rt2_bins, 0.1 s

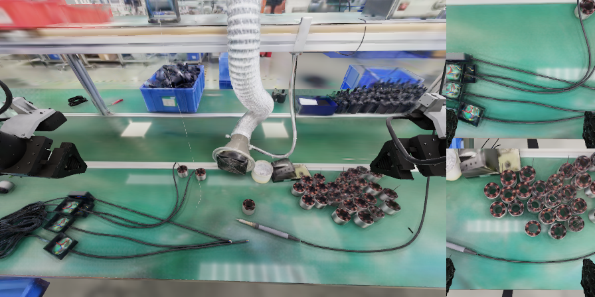R 271 -356 310, 47 -1 -88, -2 -100 0, 94. L 271 352 299, 44 0 -90, -2 -100 -1, 94. Camera 51 -4 561, 73 2 -68, 2 -100 -1

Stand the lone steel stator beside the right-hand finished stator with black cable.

0 130 135 123 128 126 129 0 128 128 128 128 128 128 0
